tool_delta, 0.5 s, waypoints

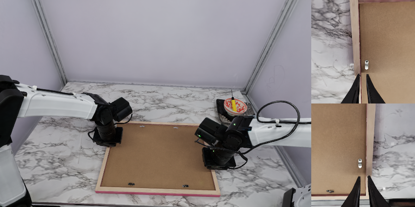R 236 592 339, 0 99 17, 100 0 -2, 16. L -156 598 430, -3 98 19, 100 3 -1, 16. Camera 640, 3 65 76, 100 -4 0

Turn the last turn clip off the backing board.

R521492496509561503499 L517508489492563496499
